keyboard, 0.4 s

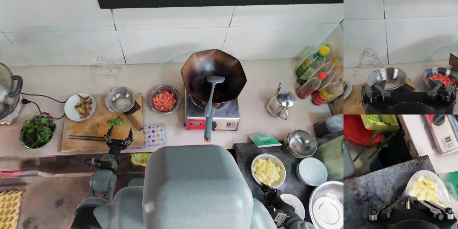R 452 1192 146, -16 71 68, 32 -62 72, 8. L -228 1073 396, 11 29 95, 99 -1 -11, 89. Camera 1255, 1 92 40, 100 -1 0

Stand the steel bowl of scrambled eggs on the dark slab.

R> f8 w1 x8
